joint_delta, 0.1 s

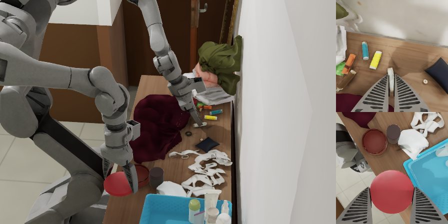R joints 72 -70 -158 -112 37 -50 55, 426 -406 153, 0 1 -100, 91 -42 0, 109. L joints -27 25 131 -91 -159 -5 49, 620 137 24, 41 11 -91, 27 -96 1, 12. Camera 787 -1484 1261, -15 79 -59, 98 18 0

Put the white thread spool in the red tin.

R500500500500500500500475 L502496501504504503501493
